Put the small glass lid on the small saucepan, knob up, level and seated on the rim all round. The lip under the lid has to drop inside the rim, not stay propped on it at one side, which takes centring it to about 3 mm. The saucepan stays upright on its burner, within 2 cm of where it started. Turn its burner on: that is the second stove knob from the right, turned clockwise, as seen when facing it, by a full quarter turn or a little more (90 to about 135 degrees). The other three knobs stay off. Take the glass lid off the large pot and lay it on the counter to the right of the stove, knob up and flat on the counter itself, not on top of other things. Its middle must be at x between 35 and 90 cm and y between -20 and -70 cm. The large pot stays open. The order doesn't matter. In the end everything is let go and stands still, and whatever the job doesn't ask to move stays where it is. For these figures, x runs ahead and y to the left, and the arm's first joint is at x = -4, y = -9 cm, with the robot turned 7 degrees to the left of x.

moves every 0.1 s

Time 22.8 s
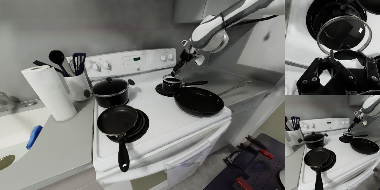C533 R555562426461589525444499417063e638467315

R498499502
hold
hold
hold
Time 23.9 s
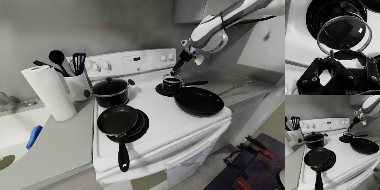C533 R555562426462589525445499417063e638467315

R502511498496501493490
R500512499495502493490
R499511500495502495490
R499510501496502497490
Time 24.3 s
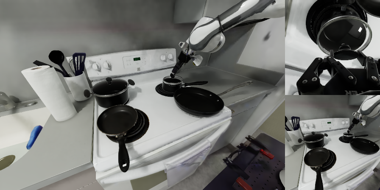C533 R554566426466592522445500416063e637468317

R498508502497502499490
R497507503
R498506502500502501490
R499506501502502503490
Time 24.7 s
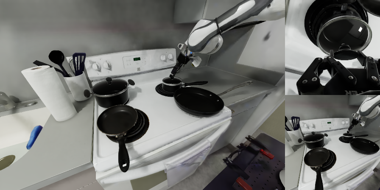C533 R554568427466592521445499416063e636469319

R501507500503502505490
R502509498504502506490
R503508496503501505490
R503505496502501503490
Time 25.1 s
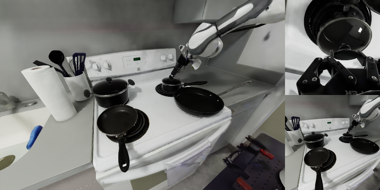C533 R553570428463590524444500417063e637470320

R502502496
R502502495
R502502495
R502502495
